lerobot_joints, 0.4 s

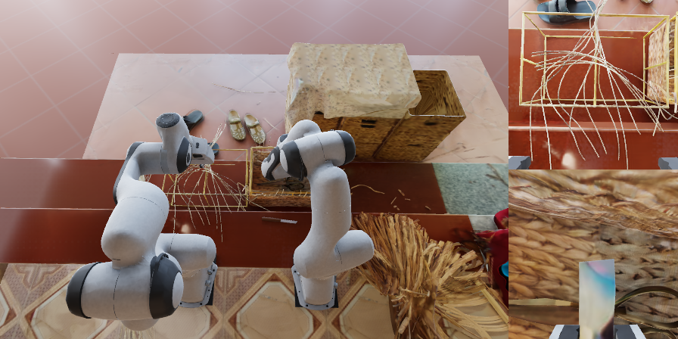R joints 17 37 -3 -131 3 168 46, 487 -140 109, -1 -2 -100, 18 -98 2, 21. L joints 0 -39 1 -159 -1 120 45, 328 250 447, 1 -2 -100, 1 -100 2, 78. Camera -181 -9 1385, 47 1 -88, 1 -100 -1
{"right_j1.pos": 16.6, "right_j2.pos": 37.1, "right_j3.pos": -2.7, "right_j4.pos": -131.3, "right_j5.pos": 2.5, "right_j6.pos": 167.6, "right_j7.pos": 46.2, "right_grip.pos": 27, "left_j1.pos": 0.3, "left_j2.pos": -39.0, "left_j3.pos": 0.5, "left_j4.pos": -158.9, "left_j5.pos": -0.8, "left_j6.pos": 120.2, "left_j7.pos": 45.2, "left_grip.pos": 100}

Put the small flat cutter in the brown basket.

{"right_j1.pos": 14.5, "right_j2.pos": 45.8, "right_j3.pos": -0.8, "right_j4.pos": -125.6, "right_j5.pos": 3.1, "right_j6.pos": 171.5, "right_j7.pos": 45.6, "right_grip.pos": 14, "left_j1.pos": 0.3, "left_j2.pos": -39.0, "left_j3.pos": 0.5, "left_j4.pos": -158.9, "left_j5.pos": -0.8, "left_j6.pos": 120.2, "left_j7.pos": 45.2, "left_grip.pos": 100}
